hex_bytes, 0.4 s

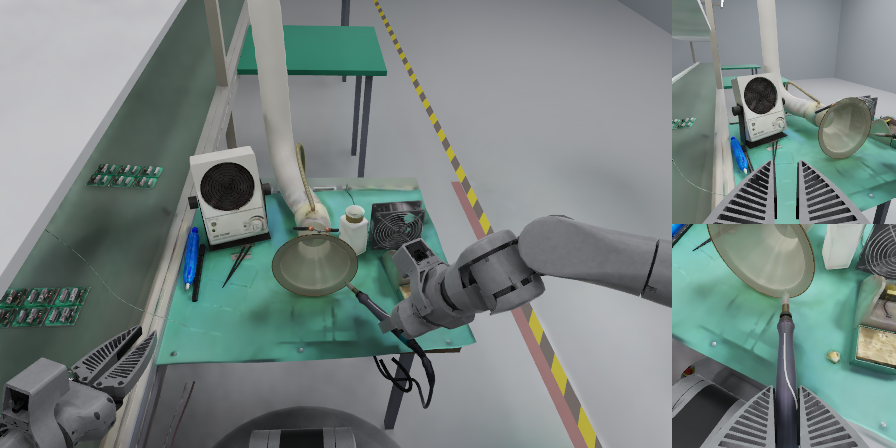R 121 690 472, -25 89 38, 87 3 50, 21. L -282 613 386, 29 27 92, 95 0 -30, 20. Camera 816, 2 68 73, 100 -3 0

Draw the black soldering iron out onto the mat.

88A64D97F8598F171BFFF800800800800800800D1A
